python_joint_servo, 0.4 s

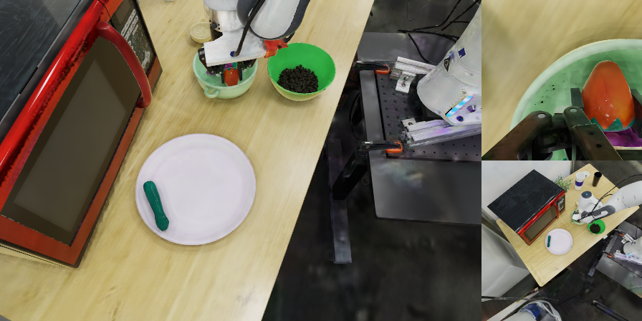R joints 19 19 -16 -131 8 149 69, 529 16 33, -2 0 -100, 96 27 -1, 39. Camera 464 547 637, 4 -45 -89, -100 -8 0
arm.servo_j([0.327, 0.332, -0.287, -2.279, 0.148, 2.602, 1.198])
arm.gripper.move(0.039)

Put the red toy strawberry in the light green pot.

arm.servo_j([0.313, 0.360, -0.274, -2.255, 0.150, 2.618, 1.195])
arm.gripper.move(0.000)
